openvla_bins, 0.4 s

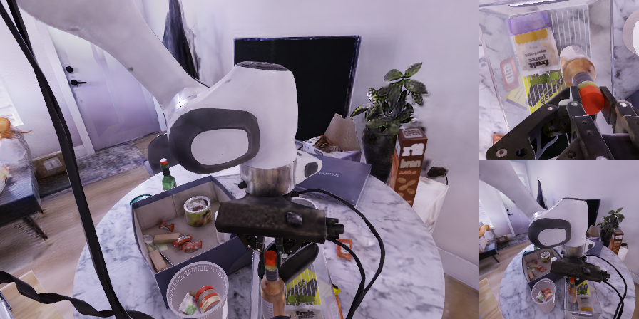R 59 186 484, 8 89 45, -97 -4 25, 26. Camera 568, -9 -88 -46

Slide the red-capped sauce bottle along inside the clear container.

129 125 134 128 128 128 0
